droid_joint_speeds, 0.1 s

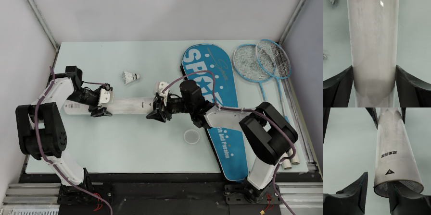R joints 40 100 51 30 -43 -12, 278 70 133, 10 96 -24, 99 -11 -2, 30. L joints 6 99 68 -57 50 104, 327 228 99, 10 -76 -64, -97 7 -23, 63. Camera -183 3 947, 51 2 -86, 0 -100 -2

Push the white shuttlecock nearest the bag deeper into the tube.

[-0.13, -0.25, -0.25, -0.05, -0.13, -0.06, 0.65, 0.02, 0.02, 0.02, -0.01, 0.00, 0.02, 0.44]
